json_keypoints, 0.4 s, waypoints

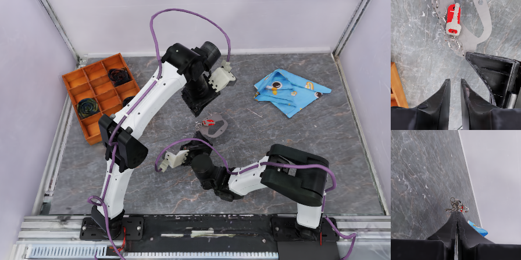R 283 33 117, 90 40 -16, 29 -30 91, 2. L 322 30 204, 12 -23 -97, -86 -51 1, 12. Camera -164 2 955, 49 4 -87, 1 -100 -4
{"right": {"points": [174.8, -15.0, 137.1, 279.9, 35.9, 107.6, 286.3, 29.5, 127.3]}, "left": {"points": [307.8, 57.2, 320.3, 308.6, 22.1, 204.4, 335.8, 38.2, 204.0]}}

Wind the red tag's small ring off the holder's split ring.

{"right": {"points": [174.3, -11.5, 153.0, 281.0, 41.2, 135.0, 286.0, 33.6, 152.8]}, "left": {"points": [306.4, 55.1, 322.5, 307.4, 20.0, 206.6, 334.9, 36.2, 206.3]}}
